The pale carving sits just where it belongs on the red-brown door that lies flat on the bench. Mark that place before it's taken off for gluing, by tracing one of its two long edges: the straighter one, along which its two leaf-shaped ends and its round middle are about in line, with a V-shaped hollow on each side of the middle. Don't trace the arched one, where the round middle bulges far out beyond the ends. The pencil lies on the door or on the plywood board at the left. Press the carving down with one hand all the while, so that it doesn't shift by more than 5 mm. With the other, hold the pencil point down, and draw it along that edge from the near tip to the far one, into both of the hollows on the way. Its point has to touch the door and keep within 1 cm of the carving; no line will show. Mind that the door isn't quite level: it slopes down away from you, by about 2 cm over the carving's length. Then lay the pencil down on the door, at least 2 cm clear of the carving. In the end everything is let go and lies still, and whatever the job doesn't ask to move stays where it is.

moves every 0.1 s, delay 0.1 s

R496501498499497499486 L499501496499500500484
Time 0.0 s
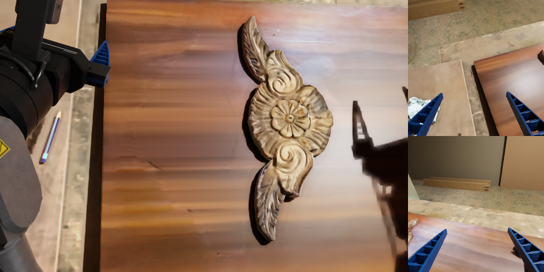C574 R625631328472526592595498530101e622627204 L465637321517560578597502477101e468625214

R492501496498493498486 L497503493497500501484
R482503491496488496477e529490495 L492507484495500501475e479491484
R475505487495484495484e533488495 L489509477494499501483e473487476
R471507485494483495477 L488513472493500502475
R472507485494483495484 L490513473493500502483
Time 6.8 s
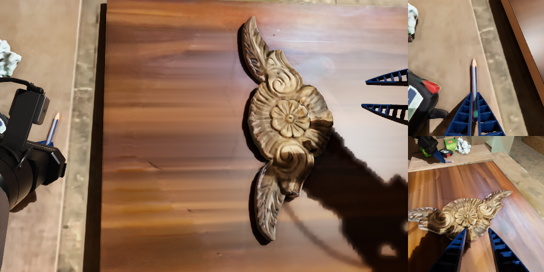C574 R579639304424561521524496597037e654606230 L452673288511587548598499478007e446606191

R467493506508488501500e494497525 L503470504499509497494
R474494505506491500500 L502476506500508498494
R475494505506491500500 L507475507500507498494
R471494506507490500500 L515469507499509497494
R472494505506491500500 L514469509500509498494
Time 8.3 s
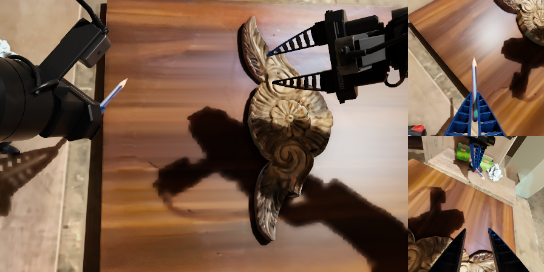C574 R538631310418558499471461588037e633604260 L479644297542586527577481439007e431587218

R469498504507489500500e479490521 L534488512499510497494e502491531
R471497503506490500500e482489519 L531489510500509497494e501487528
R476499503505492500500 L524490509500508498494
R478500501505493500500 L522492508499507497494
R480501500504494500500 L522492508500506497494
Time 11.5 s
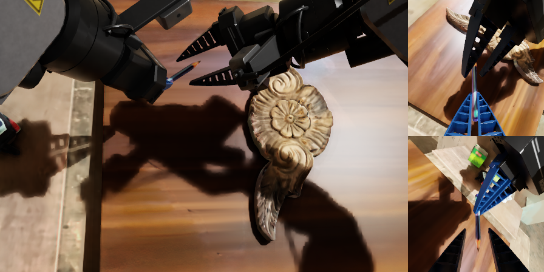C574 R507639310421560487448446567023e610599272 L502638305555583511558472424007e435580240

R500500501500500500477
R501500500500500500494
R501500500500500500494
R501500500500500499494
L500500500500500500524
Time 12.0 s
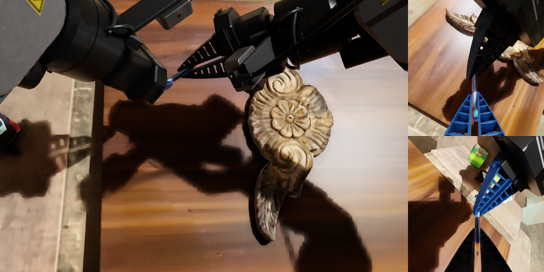C574 R507639310421560487448446567007e609599272 L502638304555583511558472424007e435579241

L500500500501500500524
L500500500500500500518
hold
hold
hold
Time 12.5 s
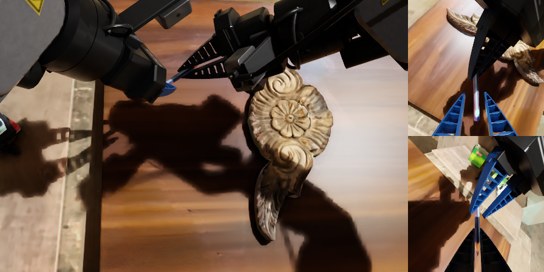C574 R507639310421560487448447567007e610600271 L502638305555583511558472424030e434578239

hold
R502498498499502504494 L502497498504500498500
R504497497499504507494 L504494497507500496500
R508496495498506512494 L504490495511500493500
R510494493497508516494 L506487494514500490500
R513494492496509517494 L506487492515500489500
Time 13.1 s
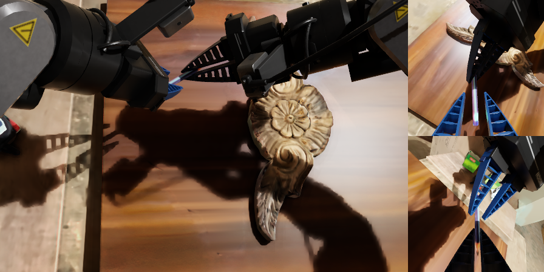C574 R509637308412547492462441571007e615606264 L505634303563574523555479419030e431578231

R513494492496509518494 L507488492514501489500
R512494492496509518494 L507488492513502488500
R512495492496510517494 L507487493513502488500
R510494492496509517494 L508488494513502487500
R509494492496508516494 L508489495511503487500
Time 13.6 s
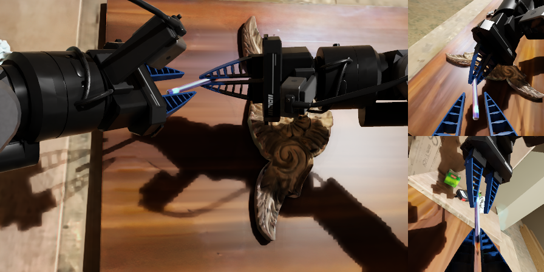C574 R515633304402518503491438578007e622618248 L510627300578552536547491412030e430583217

R506497496497506511494 L504493497506502491500
R505497497497505509494 L502494498505502493500
R505495498498505509494 L503493498505502493500
R505497497498505508494 L503494498504502493500
R504497498498504507494 L502495499504502495500
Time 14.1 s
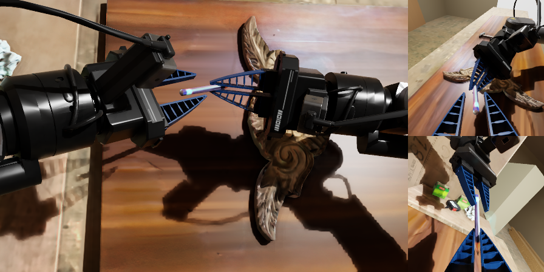C574 R517631302401502511508441580007e621624237 L512623298586536537541495409030e434593211

R503497499498503505494 L501497500503501496500
R503497499498503505494 L502497499503501496500e508513496
R503497499499503506494 L502496499503501495500
R503497498499504506494 L502496499503501495500
R502499499499503504494 L500498500501501497500
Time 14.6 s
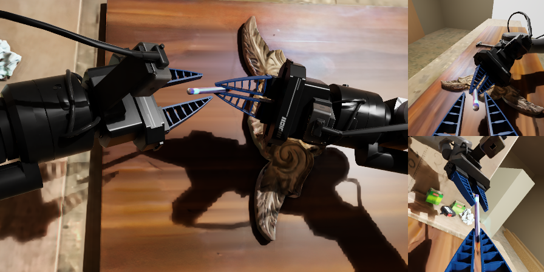C574 R519630300402493516517444581007e619626231 L514621297590526536538497407030e437599209

Re502500499
R501500502e504498503
R501502501
hold
hold
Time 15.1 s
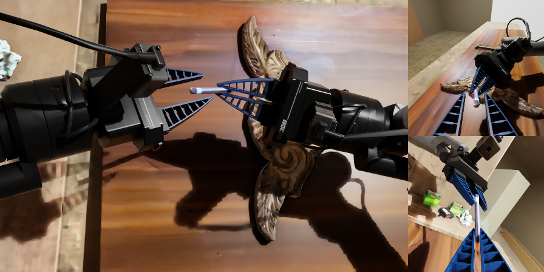C574 R519629300402491517519444581007e619626230 L514621297590526535537497407030e438600209

hold
L502501501
L504502501501499500500
L506504501
L505504499
L504504499
L504503500
L505503500
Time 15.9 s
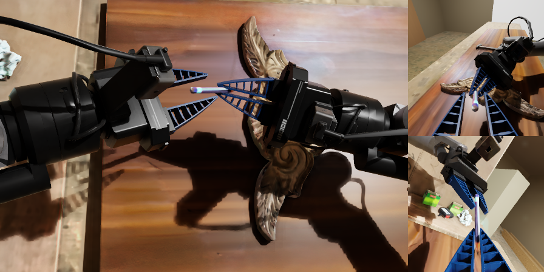C574 R519629301402491517519444581007e619626230 L516622298590525536538498408030e438601209

L503502500500499500470
L502501500500499500470
L500502500500500500483
L500502500500500500493
L500501500500500500494
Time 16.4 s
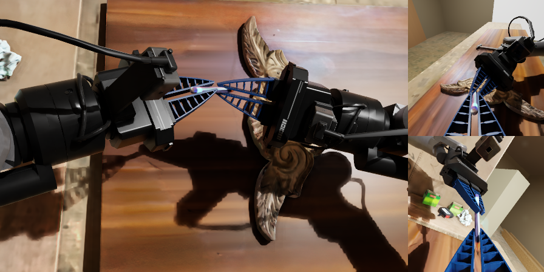C574 R519629301402491517519444581007e619626230 L517623298590525537539498408007e438601209

L500501500500500501494
hold
hold
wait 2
R499500500500499500532
R499500500500500500532
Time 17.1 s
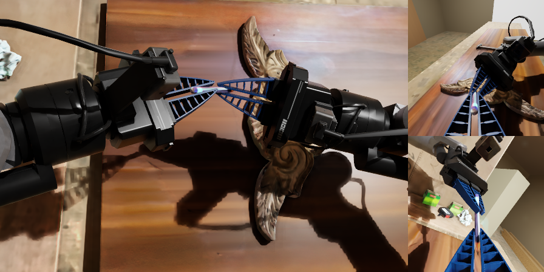C574 R519630301402491517519444581014e619626230 L517623298589526537539499408007e438601209

R500499499500500500524
R500500499500500500506
hold
hold
hold
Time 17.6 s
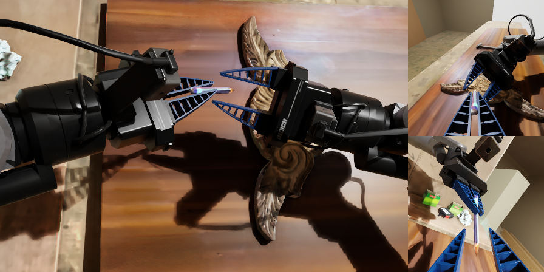C574 R519629301402491517519444581038e621626230 L517623298589526537539499408008e438601209

R514502497
R529503494
R533506497498499493500 L500500494501503501493
R526507499497498486500 L500500489502507502493
R524508501499498485500 L504504478503511503493
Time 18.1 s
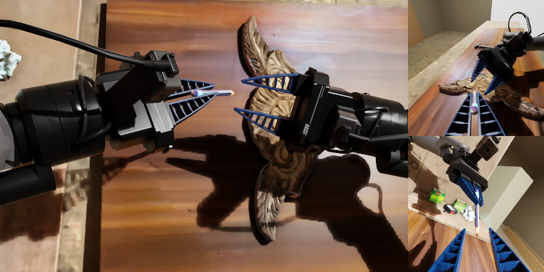C574 R530632299401501515512446583038e628624229 L517623295591527533534500406008e438601209

R524509500500497487500 L508508470504513504493
R519509500500498490500 L508508473502511504493
R518509501499498490496 L509510473502511504493
R521511500498497488500 L511513469504513504493
R519509501499498489500 L510511473503511503493
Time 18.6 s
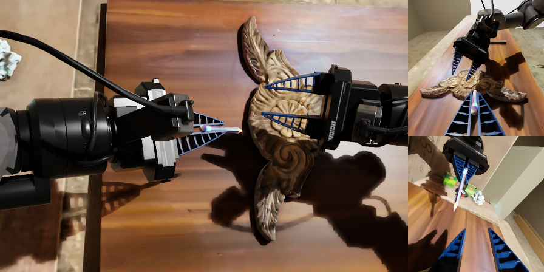C574 R541637299403522511498447585035e640617233 L522627281594532515513508401008e438600209

R518509501500498490491 L511511474502510504493
R520512501499497489491 L513513470503512505493
R519510502499498490495 L511512473503512504493e504506500
R519511502499498489491 L511512474503512503493e505507501
R520513500498497488491 L514513472504512503493
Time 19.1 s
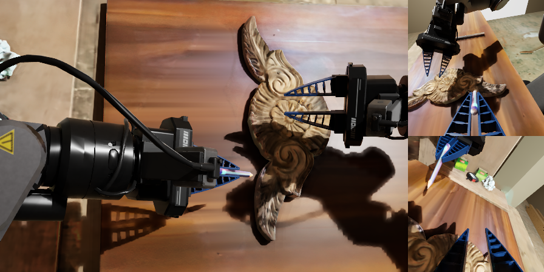C574 R550643300408539507485450585023e647610237 L527633268593538498493512401008e438601210

R518511502499498490495e506492507 L512512474503511503493
R517512502499498490491e504493506 L513513474503511504493
R519513503499498489492 L514516472504513504493
R518511503499498490495 L513514474503512503493
R514511502499499491495 L511513480503510503493
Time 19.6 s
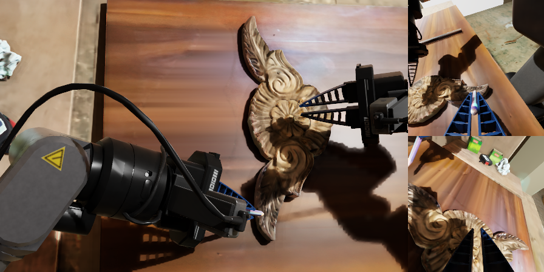C574 R559650300417556502472456585011e650605241 L534641255588544482472517405008e440603212

R511511501499499492495 L510513484503509502493e501500510
R509510501499498494500 L509512486502508502493e500499510
R508508501499499495500 L506511489501506502493
R507506501500499495500 L506508491501504502493
R505504501500499496500 L505506493501504501493
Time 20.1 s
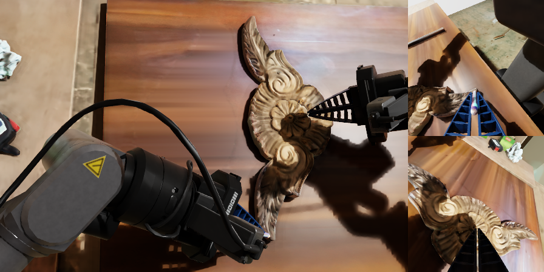C574 R564655301424565500466461586002e650603244 L538646249583549473461518410008e441604216

R502502501 L503503496
R502503501500500498496 L502504498501502501493e498497507
R502504500499500497500 L502506498502503501493e498496509
R501503500499499497500 L502506498502504501493
R501503501500499497500 L502506499501503501493
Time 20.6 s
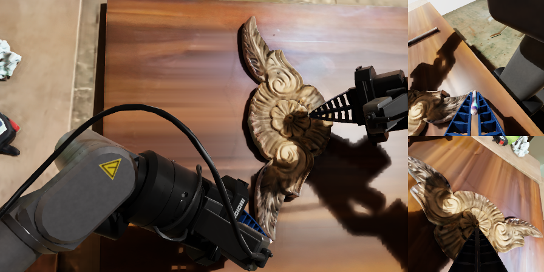C574 R565657300427568498463463585000e650602245 L539648247581550470456519412008e441604219

R501503501 L502506499501503501493
R501502500500500498500 L502505499501503501493
L501502499
hold
hold
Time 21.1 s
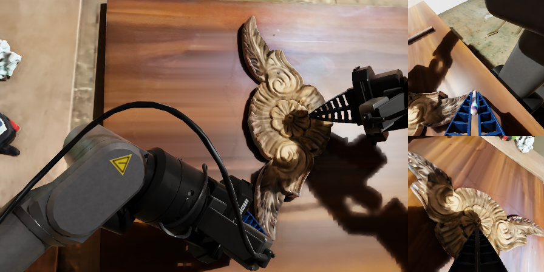C574 R565658301429570498462464585000e650602246 L540650247580551468453520414008e442605221

hold
R499505502 L499502499499501499493
R498510504 L499504499
R498508503 L500503500
R499506500 L499503500
R499506499 L499505500
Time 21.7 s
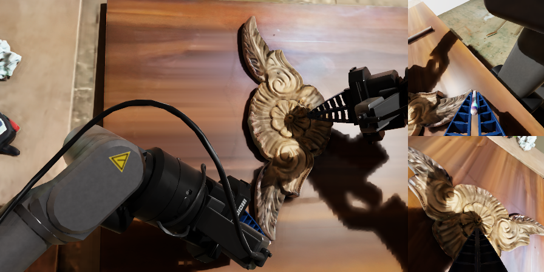C574 R565661302429571498462464585000e649602246 L539651247580551467453520414008e442605221

R499506498 L499504500e497495503
R499505498 L500504499e497495503
R500505498 L499504501
R500505498 L499504501
R500505498 L500504501
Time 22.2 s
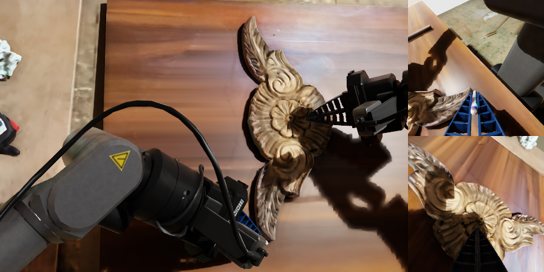C574 R566663301429571498462464585000e649603246 L539653247580550467452519414008e442605222

R499505499 L500504500
R500507498 L500506500
R501506497 L499505500
R501506497 L499505500
R501506497 L499504499
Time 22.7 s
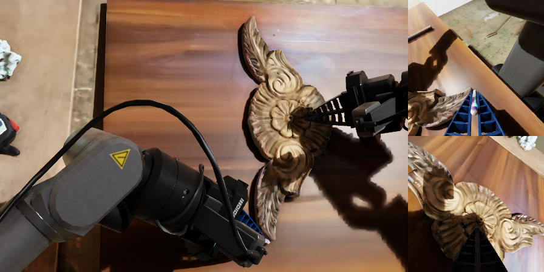C574 R565663301429570499462463585000e649603245 L540653248580550467453520414008e442605222

R501506497 L498504499
R501506497 L498504499
R501506497 L498504499
R501506497 L498504499
R501506497 L498504499
R501506497 L498504499
R501506497 L498504499
R501506497 L498504499
R501506497 L498504499
R501506497 L498504499
R501506497 L499501499
R501506497 L499499498501499503494
R501506497 L497499499501499503494
R502506497 L495500501
R501506497 L493501504501500501494
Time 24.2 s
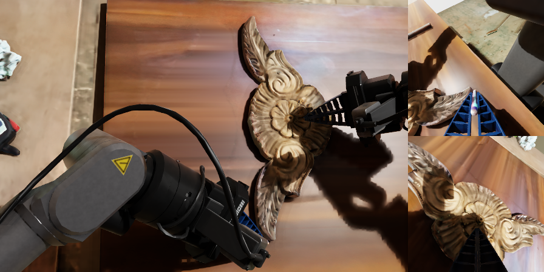C574 R565663301429570499462463585000e649604245 L539653247579552468453519414007e441604222

R501506497 L491501506501499502494
R501506497 L490501508
R501506497 L491501509501499502493
R501506497 L492501510
R501506497 L492501510502499502493
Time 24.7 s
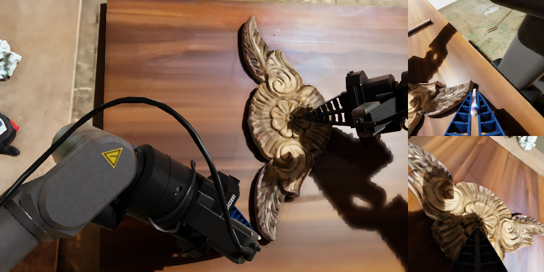C574 R565663301429570499462463585000e649604245 L535654250578554469453519414008e440602222

R501506497 L494501511
R501506497 L495501512502499502493
R502506497 L496500513e498494509
R502506497 L497500513501499502493e498494510
R501506497 L498501512
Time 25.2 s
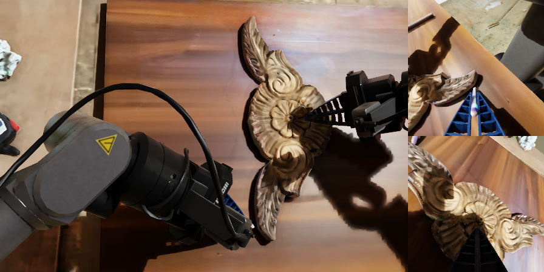C574 R565663301429570499462463585000e649604245 L533654255577557471454519414008e440601225

R501506497 L498501511501499501493
R501506497 L498501511502499501493
R501506497 L498501512502499502493
R501506497 L499501513
R501506497 L499500512501499502493
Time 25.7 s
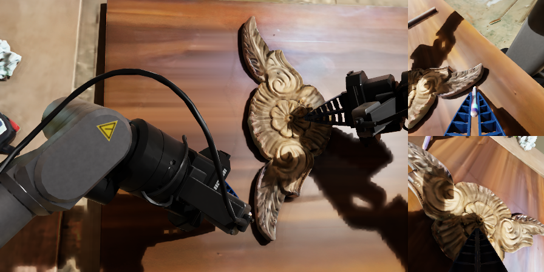C574 R565663301429570499462463585000e649604245 L532655260576559474454520413008e440600228

R502506497 L500500511
R501506497 L500500511501500501493
R501506497 L501501511501500501493
R501506497 L501501511501499502493e501495510
R501506497 L502501511e501495510
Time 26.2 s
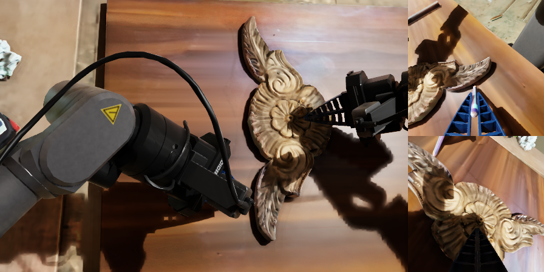C574 R565663301429570499462463585000e649604245 L532655265575561475455520413008e441600232

R502506497 L501501511501499502493
R502506497 L502501512
R501506497 L502501512502499501493
R501506497 L502500511
R501506497 L503500511501499502493
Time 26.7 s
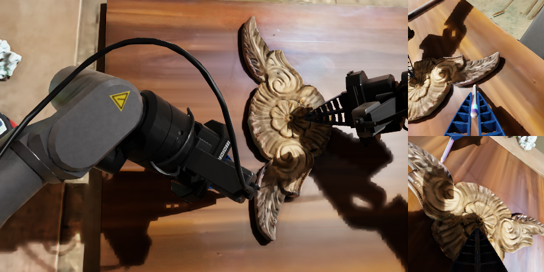C574 R565663301429570499462463585000e649604245 L532655271574564477455520413008e443599236

R501506497 L503501511
R501506497 L503501510501500501493
R502506497 L503501510501500501493
R502506497 L503501510501500502493
R501506497 L504501510501499502493
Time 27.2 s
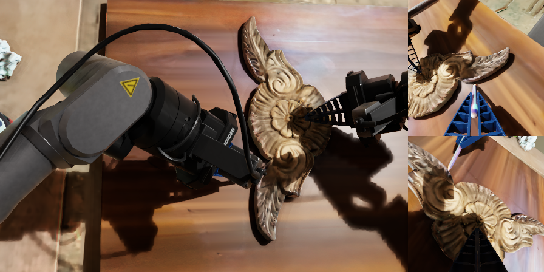C574 R565663301429570499462463585000e649604245 L534656276572566478456520413008e445599240

R501506497 L504501510
R501506497 L505501510501499501493e503496510
R501506497 L505501509501499502493e503495510
R502506497 L505501509501500502493
R502506497 L505501510502500502493
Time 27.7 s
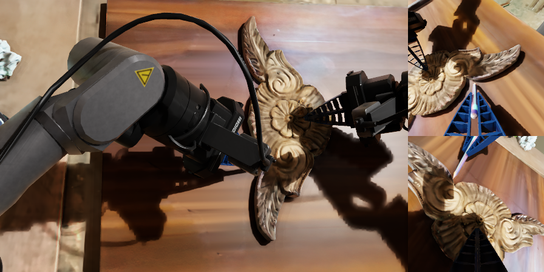C574 R565663301429570499462463585000e649604245 L536656281570568481456520412008e447598244

R501506497 L504501507
R501506497 L504501505
R501506497 L502501505500499501493
R501506497 L500501505
R502506497 L496501506501499502493
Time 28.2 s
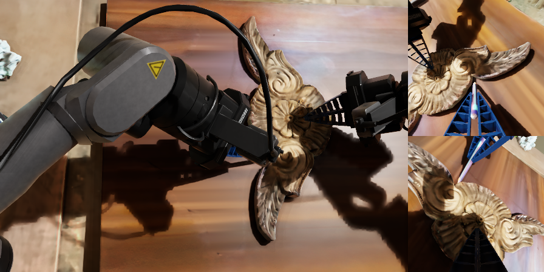C574 R565663301429570499462463585000e649604245 L537656284569570482457520412008e448598247

R502506497 L494501507
R501506497 L493501508501500502493
R501506497 L493501509501499502493
R502506497 L493501510
R501506497 L493501510501499502493
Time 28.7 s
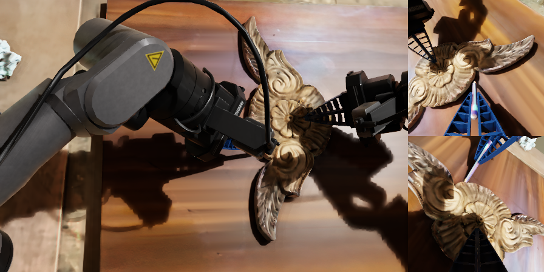C574 R565663301429570499462463585000e649604245 L535657287568572483457520412008e449597248

R501506497 L494501510
R502506497 L495500510501499502493
R502506497 L495500510e500493506
R501506497 L495501510501500501493e500492506
R501506497 L495501511501499502493
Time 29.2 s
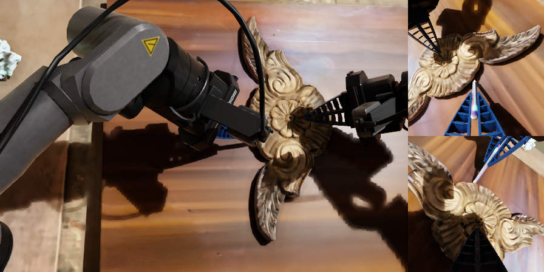C574 R565663301429570499462463585000e649604245 L532657292566574485457520412008e449596250

R501506497 L497501510
R502506497 L498500506
R502506497 L499500504501500501493
R501506497 L498500505
R501506497 L498500506
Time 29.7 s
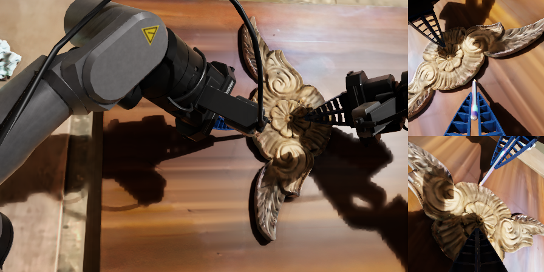C574 R565663301429570499462463585000e649604245 L531657296564576487458520412008e450594252

R501506497 L499500504
R502506497 L499500504501500501493
R502506497 L499500505
R501506497 L500500503
R501506497 L500500501
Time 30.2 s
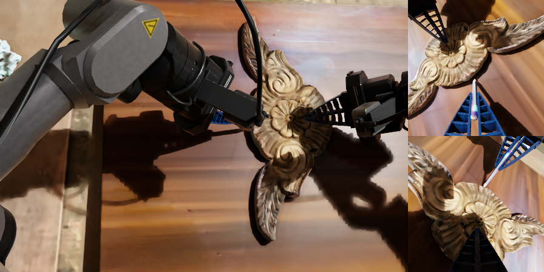C574 R565663301429570499462463585000e649604245 L530658298563576488458521412008e450594253

R501506497
R502506497
R502506497
R501506497
R501506497
R502506497
R502506497
R501506497
R501506497
R502506497
R502506497
R501506497 L500500502
R501506497 L499501504500499501493
R502506497 L498501508
R502506497 L497501510501499502493
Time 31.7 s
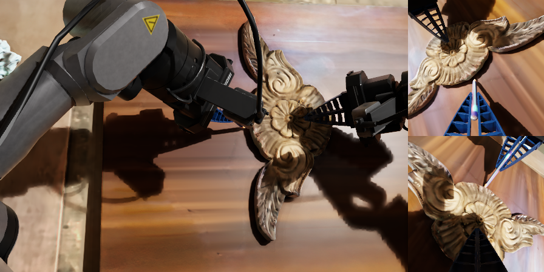C574 R565663301429570499462463585000e649604245 L530658299563577488458520412008e451594254

R501506497 L498501511
R501506497 L500501511501499502493
R502506497 L501501511
R502506497 L501501511501499502493
R501506497 L501502511e504493508
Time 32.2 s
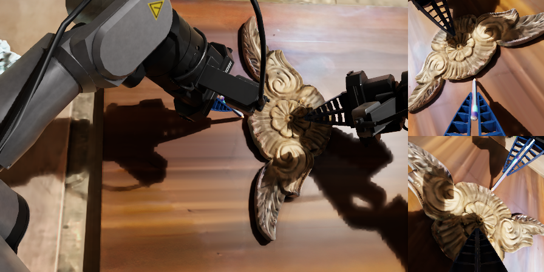C574 R565663301429570499462463585000e649604245 L530658304561578489458520411008e454593257

R501506497 L502502511502499502493e504493508
R502506497 L500502511
R502506497 L500501511
R501506497 L500501511501499502493
R501506497 L501501511
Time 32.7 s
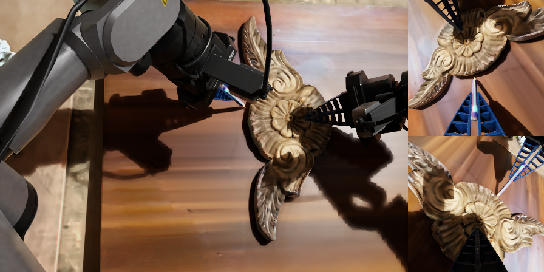C574 R565663301429570499462463585000e649604245 L530658309559580491459521411008e456591260

R502506497 L502501511501499502493
R502506497 L502501511
R501506497 L503501510501499502493
R501506497 L503501510
R502506497 L504502510501499502493
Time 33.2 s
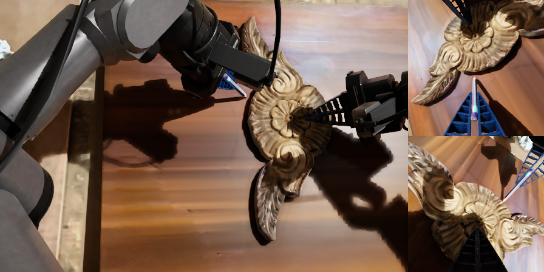C574 R565663301429570499462463585000e649604245 L531659314557582493460521411008e460590264

R502506497 L505502509
R501506497 L506501509501500502493
R501506497 L506501508502499502493e507493507
R502506497 L506501508e506493506
R502506497 L505501507501500502493
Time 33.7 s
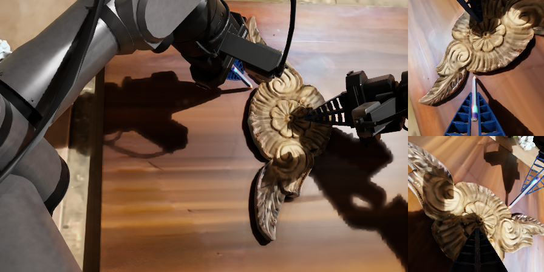C574 R565663301429570499462463585000e649604245 L534659318555583495460521411008e464589267

R501506497 L504501507
R501506497 L502501506501499502493
R502506497 L498501505
R502506497 L497502506
R501506497 L495502507502499501493
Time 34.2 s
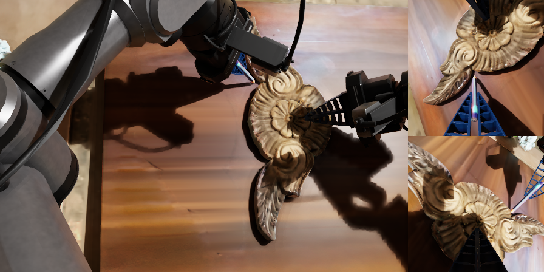C574 R565663301429570499462463585000e649604245 L535659321553584496460521411008e466588268

R501506497 L493501508502498502493
R502506497 L491502509502498502493
R502506497 L491502509502498502493
R501506497 L491502510502497502493
R501506497 L491501510502497502493
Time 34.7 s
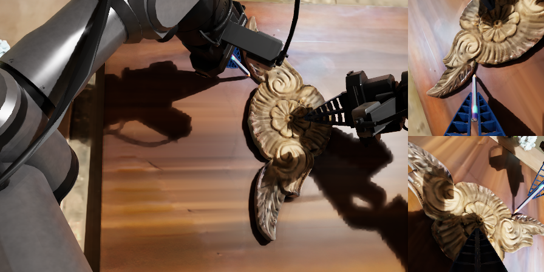C574 R565663301429570499462463585000e649604245 L532660325551586500462523410008e466587269

R502506497 L492501510502498501493
R502506497 L493501510502498501493
R501506497 L494501511503498501493
R501506497 L495501511503498502493
R502506497 L495501511502497502493
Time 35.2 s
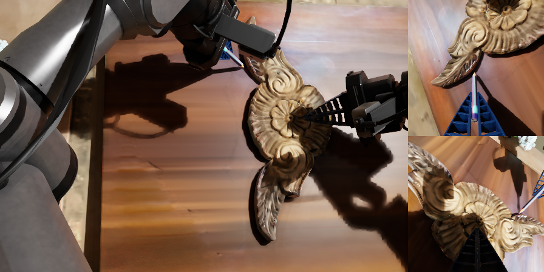C574 R565663301429570499462463585000e649604245 L529660329549587504464525410008e466586269

R502506497 L496501511502497501493
R501506497 L497501510502498501493
R501506497 L497500510502498501493
R502506497 L498500511503498501493
R502506497 L498500511503498501493
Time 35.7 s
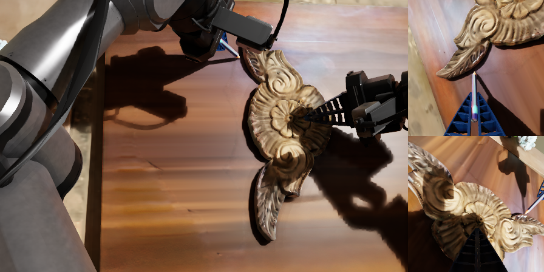C574 R565663301429570499462463585000e649604245 L527661334547588509467527410008e468586270

R501506497 L499500510502498501493
R501506497 L499500510502498502493
R502506497 L499500510502498502493
R502506497 L499500510502498501493
R501506497 L499501510502497501493
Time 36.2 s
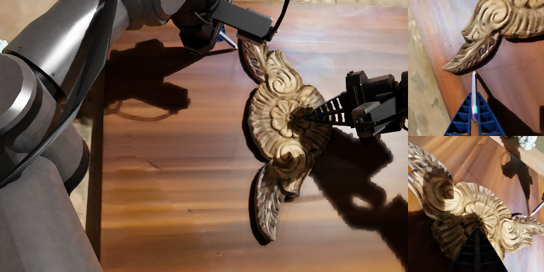C574 R565663301429570499462463585000e649604245 L526661338544589513469529409008e470585271

R501506497 L500501510502498501493
R502506497 L500500510502498501493
R502506497 L499500510502498501493
R501506497 L500500509502498501493
R501506497 L500500509502498501493
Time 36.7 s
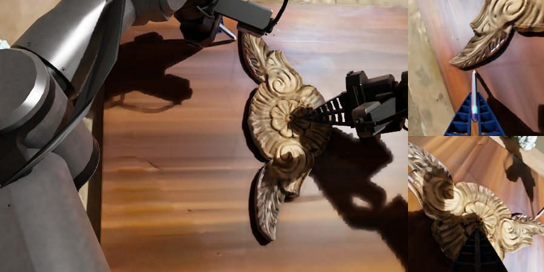C574 R565663301429570499462463585000e649604245 L526661343542589517472531409008e472585272

R502506497 L500500509502498501493
R502506497 L500500509502498501493
R501506497 L502500509502498501493
R501506497 L502500509
R502506497 L503500508502499501493
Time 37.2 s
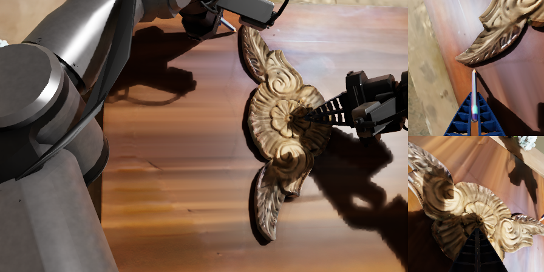C574 R565663301429570499462463585000e649604245 L526662347540590520473532409008e475585273

R502506497 L503500508502498501493
R501506497 L504500507
R501506497 L504500507501499500494
R502506497 L505500507502499500494
R502506497 L505500507
